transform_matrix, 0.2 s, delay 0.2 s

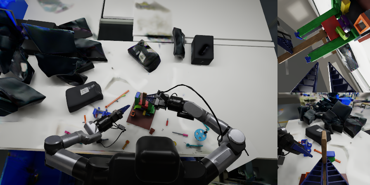R 442 4 277, 29 92 -25, 95 -30 0, 8. L 407 111 176, 62 -77 -11, 30 37 -88, 24. Camera 55 48 1298, 38 0 -93, 4 -100 2
right matrix: 0.077 0.953 0.294 0.442 0.237 -0.304 0.923 0.004 0.968 -0.002 -0.250 0.277; gripper: 0.008
left matrix: -0.722 0.301 0.623 0.407 -0.515 0.368 -0.774 0.111 -0.463 -0.880 -0.111 0.176; gripper: 0.024

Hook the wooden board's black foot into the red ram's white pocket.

right matrix: 0.078 0.952 0.295 0.443 0.238 -0.305 0.922 0.003 0.968 -0.002 -0.250 0.264; gripper: 0.000
left matrix: -0.721 0.302 0.623 0.407 -0.515 0.367 -0.774 0.111 -0.463 -0.880 -0.109 0.175
